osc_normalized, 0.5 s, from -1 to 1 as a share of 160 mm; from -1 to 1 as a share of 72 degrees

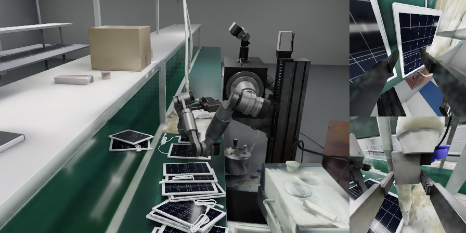R 273 -273 160, 90 43 -8, 44 -90 2, 43. L 247 -107 60, -20 -56 -80, 0 -82 57, 41. Camera 122 1425 728, 13 -93 -34, -99 -14 0

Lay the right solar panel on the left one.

[0.001, -0.001, -0.004, -0.005, 0.000, -0.001, 1.00, 0.016, -0.043, -0.131, 0.000, 0.002, -0.004, 0.13]
